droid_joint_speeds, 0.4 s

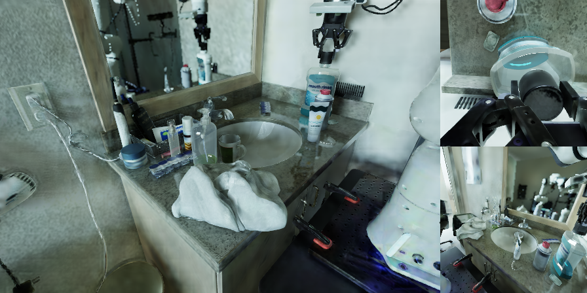R joints -23 8 -25 -102 3 110 39, 415 -434 255, 0 0 -100, 100 3 0, 49. Camera 65 528 396, 61 -62 -50, -72 -69 -2

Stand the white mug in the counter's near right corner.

[0.00, 0.00, 0.00, -0.01, 0.00, 0.01, 0.00, 0.30]
